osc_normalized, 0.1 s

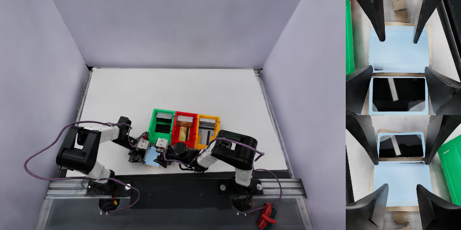R 149 91 30, 26 89 -38, 96 -28 0, 44. L 162 143 25, -21 -80 -56, -97 24 2, 83. Camera -169 17 957, 52 -1 -86, 0 -100 1

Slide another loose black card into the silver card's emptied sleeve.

[0.000, 0.000, 0.000, 0.000, 0.000, 0.000, 0.03, 0.008, 0.011, 0.027, 0.000, 0.000, 0.000, -0.78]
